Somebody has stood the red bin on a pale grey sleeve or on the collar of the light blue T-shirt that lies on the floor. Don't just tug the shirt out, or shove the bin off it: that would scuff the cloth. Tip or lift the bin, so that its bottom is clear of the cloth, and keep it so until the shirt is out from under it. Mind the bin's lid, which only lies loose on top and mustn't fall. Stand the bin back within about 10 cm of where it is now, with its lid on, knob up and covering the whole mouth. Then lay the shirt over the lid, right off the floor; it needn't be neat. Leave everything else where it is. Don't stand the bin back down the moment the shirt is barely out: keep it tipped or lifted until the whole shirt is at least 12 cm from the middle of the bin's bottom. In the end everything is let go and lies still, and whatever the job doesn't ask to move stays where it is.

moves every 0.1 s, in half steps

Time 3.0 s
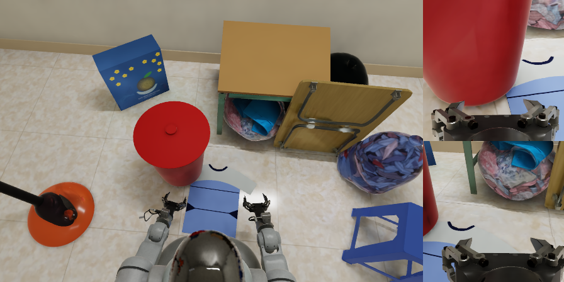C563 R565834342493557582600499509097e582782192 L461865351520558579597501474097e425785210

R495516498497502499494 L502476499506504510500
R491530495494502500494 L503454501514508522500
R482554492488504503486e504508516 L511418500524516536495
R479568491487506501489e505510522 L515392500532520545495e449470482
R473578487485504500482 L519382499535522548493
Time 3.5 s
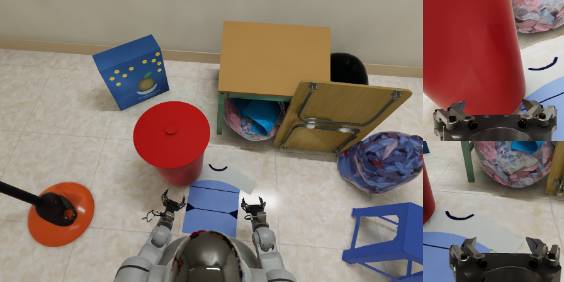C563 R562845340496563578600500505081e581784195 L461847351513547587587536467092e418780207

R475578487483504501487 L521382498533522549495
R474576489485506500482e495516528 L518386497533520547494
R474576489485506500487e502514532 L518384497533520547500
R472578486485504500482 L516388496532522550494
R477576486485506500488 L516386498533522549500
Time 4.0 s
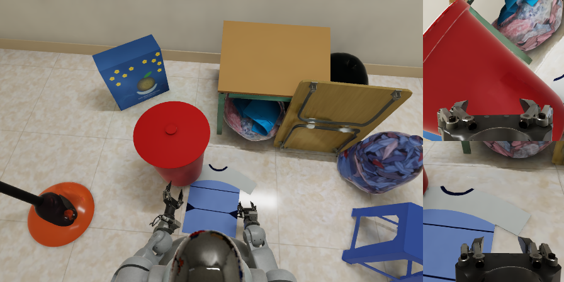C563 R557864337500573568600500500055e579788202 L465817351514525596553580472084e404772207

R473578487483506501482e496516536 L514386498533520549495
R474576489485506500487e505514543 L516388496533520549500
R478576488487504499482 L516386496533520549494
R474578485485504500488 L514388496532520550495e449454517
R476560490487504501488e500512537 L512414497524516538495e467466505
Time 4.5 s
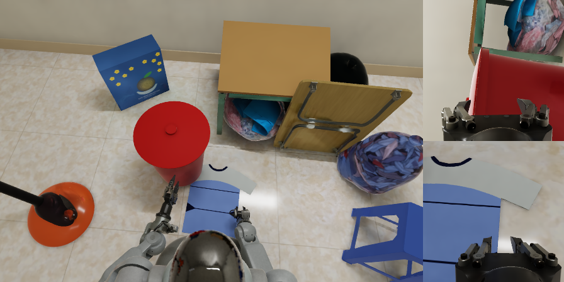C563 R551882335504581558600500494030e576792210 L468790350525504597507600494077e390762213

R482542494490504502493e517506534 L504438498517510525500
R497522497 L502470499507504512500
R499508498 L500488500e502498495
hold
hold
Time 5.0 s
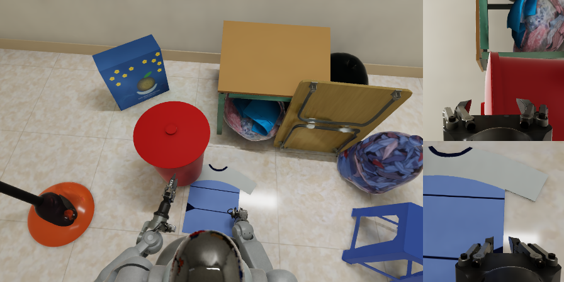C563 R549886334504583555600500493025e577793214 L469784349528501596499600499075e388759213

hold
hold
R501508497 L499500513500500500493
R500514494 L497502525500500500493
R499520492e525498513 L494504544502500499483
R498522496e533498521 L493506557500500500486e527540517
